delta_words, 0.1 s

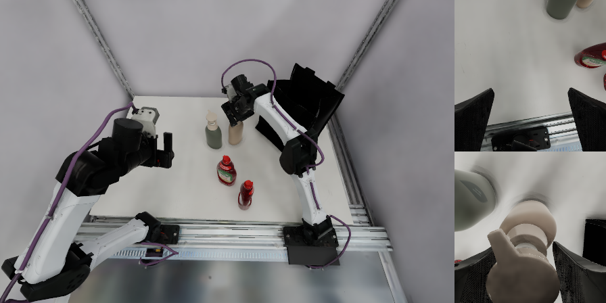R 41 705 587, -31 86 41, 80 0 60, 60. L -219 533 322, 14 63 76, 98 1 -19, 86. Camera 855, 0 86 52, 100 0 0

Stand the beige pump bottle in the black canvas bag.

R right 0 tipaway 0 close 41 L right 0 tipaway 0
